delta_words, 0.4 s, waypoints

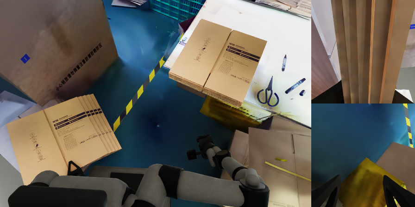R 204 1073 298, -22 82 53, -30 -58 76, 57. L -462 1083 192, -54 7 84, 14 -98 17, 28. Camera 1415, -3 90 44, 100 3 0

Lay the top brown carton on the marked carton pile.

R left 1 down 1 near 2 tipaway 0 open 1 L left 34 down 19 away 4 ccw 15 tipleft 4 close 28
